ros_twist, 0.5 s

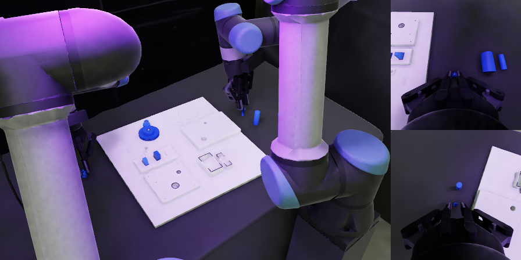R 444 -348 54, -25 -6 -97, -21 98 0, 25. L 530 166 27, -47 6 -88, 12 99 0, 12. Camera -272 427 835, 59 -48 -65, -63 -77 0

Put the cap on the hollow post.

right_twist: {linear: {x: 0.000, y: 0.000, z: 0.000}, angular: {x: 0.00, y: 0.00, z: 0.00}}
right_gripper: {position: 0.025}
left_twist: {linear: {x: 0.001, y: 0.000, z: 0.028}, angular: {x: 0.00, y: 0.00, z: 0.00}}
left_gripper: {position: 0.000}
